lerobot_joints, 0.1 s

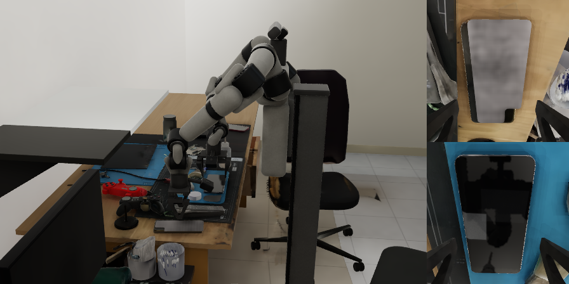R joints -45 17 -86 -116 53 86 13, 213 37 43, -2 -1 -100, 100 5 -2, 85. L joints -65 78 -89 -95 -72 -45 -17, 275 382 63, 0 0 -100, -14 99 0, 78. Camera -39 1790 824, 13 -93 -34, -99 -14 0
{"right_j1.pos": -45.5, "right_j2.pos": 17.0, "right_j3.pos": -86.4, "right_j4.pos": -115.6, "right_j5.pos": 53.5, "right_j6.pos": 85.7, "right_j7.pos": 13.4, "right_grip.pos": 94, "left_j1.pos": -65.0, "left_j2.pos": 77.9, "left_j3.pos": -89.5, "left_j4.pos": -94.8, "left_j5.pos": -71.9, "left_j6.pos": -44.8, "left_j7.pos": -16.8, "left_grip.pos": 86}

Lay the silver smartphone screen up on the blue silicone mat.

{"right_j1.pos": -49.8, "right_j2.pos": 17.5, "right_j3.pos": -84.4, "right_j4.pos": -117.4, "right_j5.pos": 59.0, "right_j6.pos": 86.5, "right_j7.pos": 15.1, "right_grip.pos": 96, "left_j1.pos": -70.4, "left_j2.pos": 82.1, "left_j3.pos": -90.2, "left_j4.pos": -98.7, "left_j5.pos": -69.6, "left_j6.pos": -49.3, "left_j7.pos": -18.9, "left_grip.pos": 87}
